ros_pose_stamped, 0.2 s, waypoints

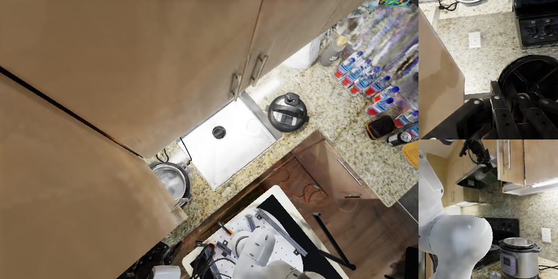R 333 203 865, 66 -14 -74, 20 98 0, 8. Camera 300 -9 1690, 17 -14 -98, -64 -77 0
pose: {position: {x: 0.3334, y: 0.2033, z: 0.8645}, orientation: {x: 0.096, y: 0.927, z: -0.036, w: 0.362}}
gripper: {position: 0.0083}

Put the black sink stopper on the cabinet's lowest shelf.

pose: {position: {x: 0.4473, y: 0.1992, z: 0.8645}, orientation: {x: 0.097, y: 0.927, z: -0.038, w: 0.360}}
gripper: {position: 0.0000}
